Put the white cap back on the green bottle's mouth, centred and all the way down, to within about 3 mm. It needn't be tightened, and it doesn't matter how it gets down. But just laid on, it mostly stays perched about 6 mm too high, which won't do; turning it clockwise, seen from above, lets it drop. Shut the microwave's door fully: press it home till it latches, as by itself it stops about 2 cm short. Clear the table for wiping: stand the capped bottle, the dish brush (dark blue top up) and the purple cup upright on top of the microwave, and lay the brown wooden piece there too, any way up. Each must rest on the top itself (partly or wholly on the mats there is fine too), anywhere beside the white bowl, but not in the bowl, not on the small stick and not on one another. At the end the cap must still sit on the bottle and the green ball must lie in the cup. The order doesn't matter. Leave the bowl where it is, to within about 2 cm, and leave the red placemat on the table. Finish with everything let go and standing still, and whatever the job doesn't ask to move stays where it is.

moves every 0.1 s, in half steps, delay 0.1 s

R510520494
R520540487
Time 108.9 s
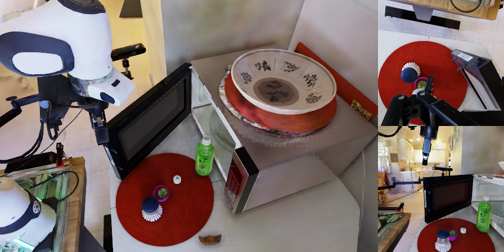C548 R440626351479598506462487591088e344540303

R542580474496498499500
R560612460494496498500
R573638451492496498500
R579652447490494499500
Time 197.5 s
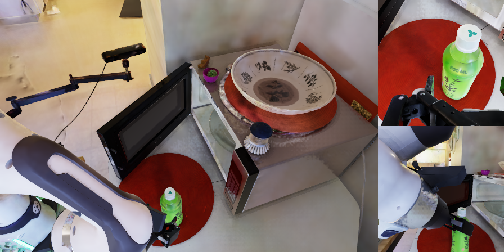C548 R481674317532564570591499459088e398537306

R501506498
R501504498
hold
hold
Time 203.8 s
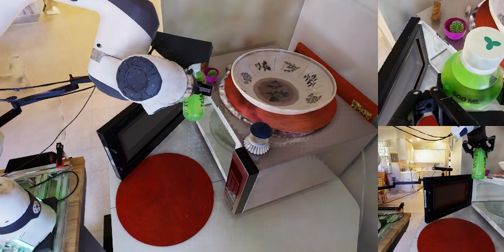C548 R505611389527563573593501464065e378533319

R570398639
R579408646496500501490
R591420653
R600428660
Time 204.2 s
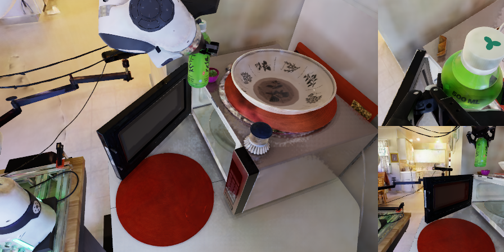C548 R509595410526564572594500466065e384534323

R611444663
R621458664500502500490
R636478661
R648492658
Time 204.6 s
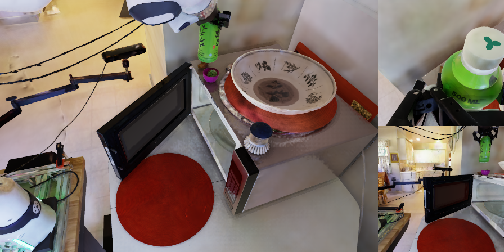C548 R519588434524566571594501467065e401539329

R658514653
R662532645503504497490
R646554620
R627568597
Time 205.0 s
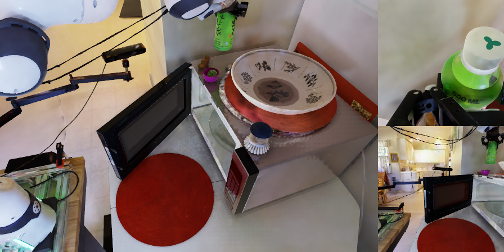C548 R535592457524565572595501468065e422554341

R596568557
R569560527
R546538504
R533518492499504496490
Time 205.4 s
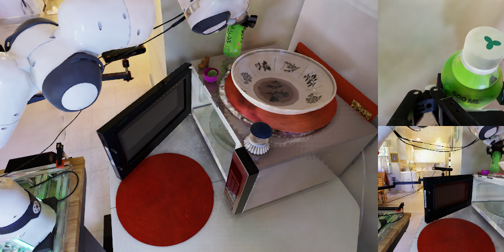C548 R545607468522565573595503469065e434571351

R527500491498504493490
R525496490500504494490
R523498490500504494490
R523500490500504494490
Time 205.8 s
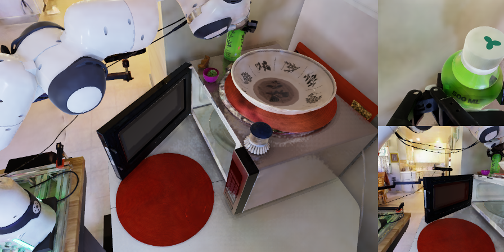C548 R546611468522565573595503468065e435573352

R523500490500504494490
R522500489500504494490
R522500489500504494490
R521500491499504496490
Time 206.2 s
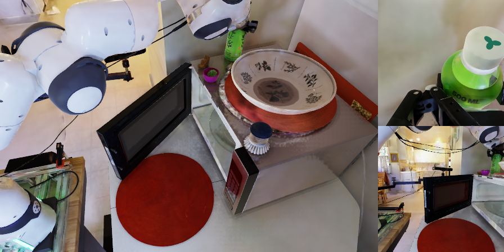C548 R547611468523565573595503468065e435574352

R519500491499504496490
R519500491499504496490
R517500490
R515500492
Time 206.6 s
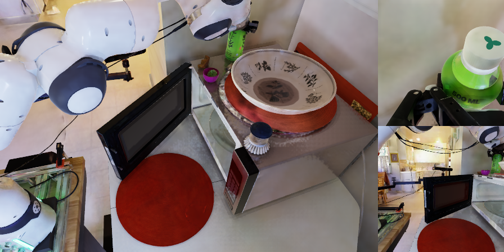C548 R548611468524564573595502467065e435574352

R510500492
R506500493
R503500497
hold
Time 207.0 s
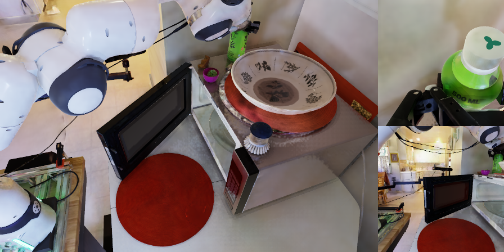C548 R549611466525564572594500467065e436574352

hold
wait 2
R500498500
R501498498
R501498498500500500524
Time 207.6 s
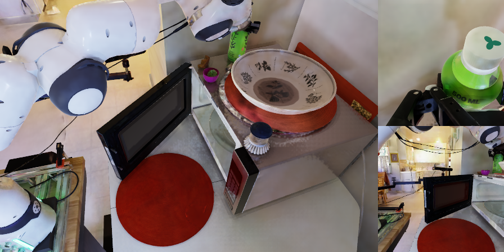C548 R549611466525564572594500467065e436574351

R501498498500500500524
R501498498500500500524
R500498500500500500517
R500496500
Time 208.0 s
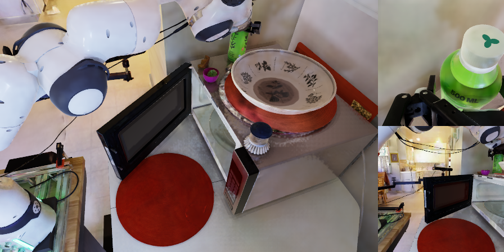C548 R549611466525565572594500467086e436574351

R499494502
R499494502
R499494502
R499496502
R498498499
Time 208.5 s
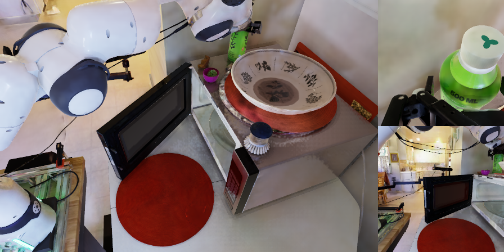C548 R550611466526564572594500467088e436574351

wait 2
R496494493
R493488486
R489480478
R488474470
R481470462
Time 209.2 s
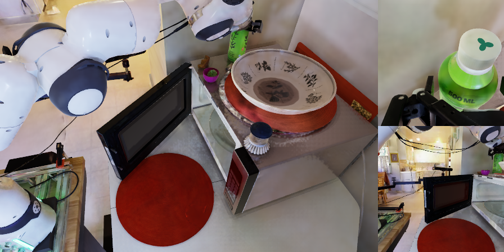C548 R550609465526564572594500466088e436573351

R475470454
R466466443
R460460435
R436462431495490505500
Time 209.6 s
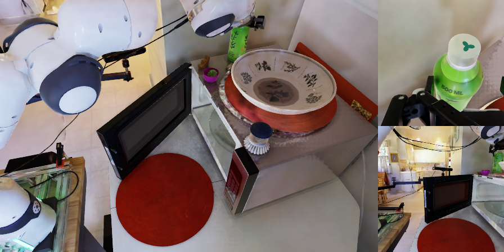C548 R550604461528564572594499465088e434569348

R414466427492482506500
R368488429485468508500
R332508432481458507500
R305532441476448506500
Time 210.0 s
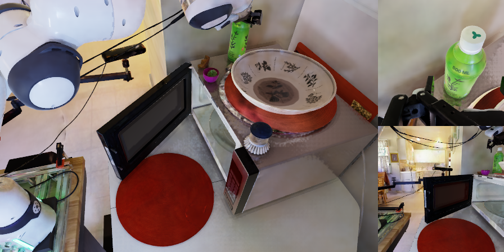C548 R541598453520567571597499474088e429559341

R290548447472440505500
R287560453470434502490
R292564456469430500490
R300568458466426495479
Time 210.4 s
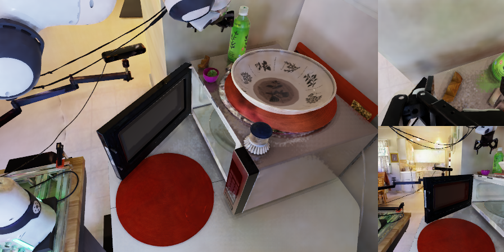C548 R513603449497577563600500506083e419549336

R306572458465422491488
R313576455464420486476
R316578454465418482487
R324580438467418477476
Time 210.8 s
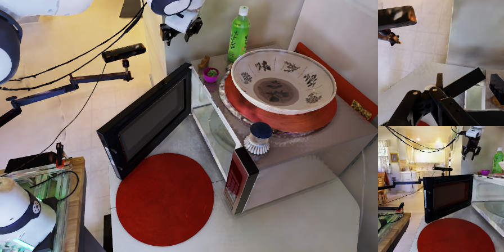C548 R486613446478587544589500545060e412545336

R328582422470416473488
R338580394473418470476
R346578371475420468487
R356574351480424468476
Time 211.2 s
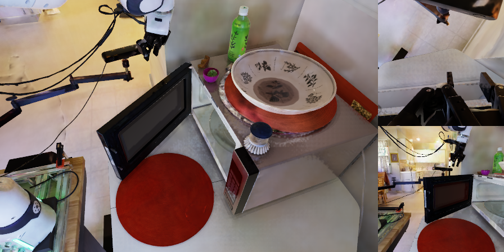C548 R462625440475595520562500578036e402541336

R363570341485426465488
R371568332489432464477
R375568327492436462487
R383566319495444464483
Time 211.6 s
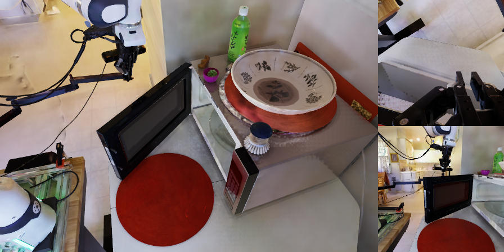C548 R442635423484599504527501596012e382535329

R391564315499450466494
R411558323502468476500
R430550332506484485500
R468534359508494492500
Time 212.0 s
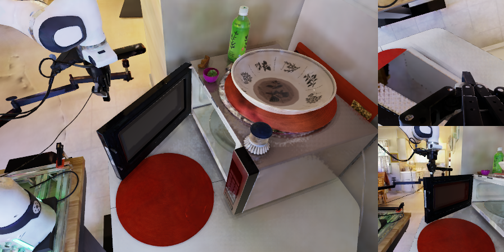C548 R427644400498600496503504600000e358535317

R496524385511498497500
R513516421512500501500
R516512448512502503500
R508512471510502503500
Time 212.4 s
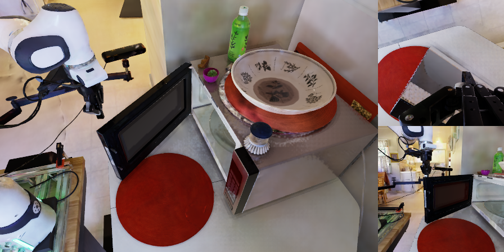C548 R427647385501600496501504600000e347539308

R503510482508500502500
R498510485508500502500
R495510486508500502500
R495510486508500502500
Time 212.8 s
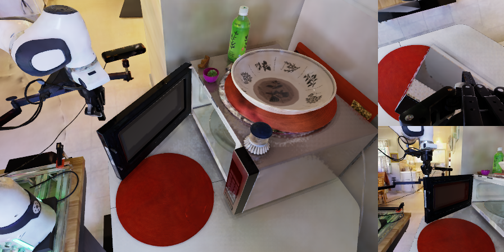C548 R428647383501600497501503600000e346539307

R495510486508500502500
R495508486506502502500
R495504488
R496498493
